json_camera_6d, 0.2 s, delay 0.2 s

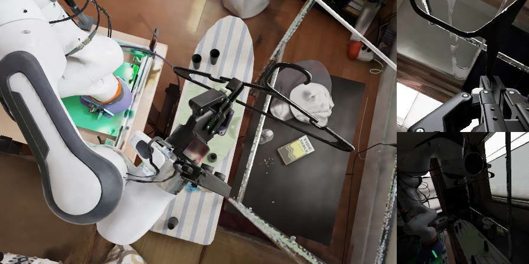R 67 -82 483, 63 -77 2, 38 34 86, 6. Camera 1425, 0 -16 -99
{"arm": {"position": [0.067, -0.082, 0.483], "rotation": [0.671, 0.536, -0.512, 0.384, 0.338, 0.859], "gripper": 0.006}}

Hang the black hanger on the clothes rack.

{"arm": {"position": [0.079, -0.099, 0.358], "rotation": [0.672, 0.568, -0.474, 0.350, 0.320, 0.880], "gripper": 0.000}}
